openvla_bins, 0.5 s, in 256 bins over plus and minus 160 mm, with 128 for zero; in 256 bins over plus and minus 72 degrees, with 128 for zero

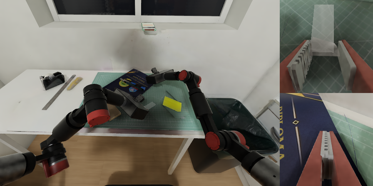R 65 -107 803, -46 -10 88, 85 -35 40, 0. L 15 74 580, 50 26 83, 65 52 -56, 28. Base. Head 0 42. Camera 487, 1 -74 -67

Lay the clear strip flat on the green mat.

128 128 128 128 128 128 0 132 136 125 128 133 131 82 128 128 128 128 128
